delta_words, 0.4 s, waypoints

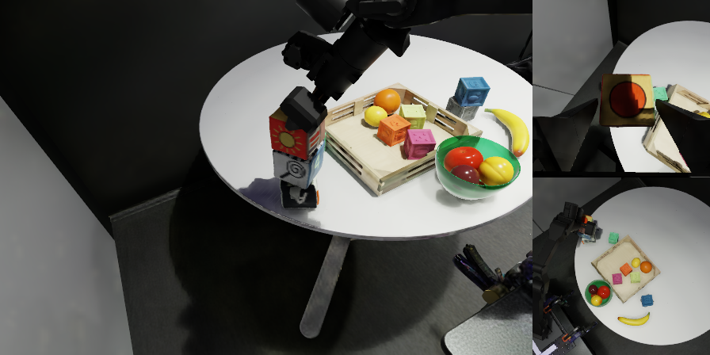R 33 332 478, -48 82 31, 53 0 85, 86. Camera 572, -7 72 69, 100 10 0

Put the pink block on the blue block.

R right 45 up 40 near 28 open 1
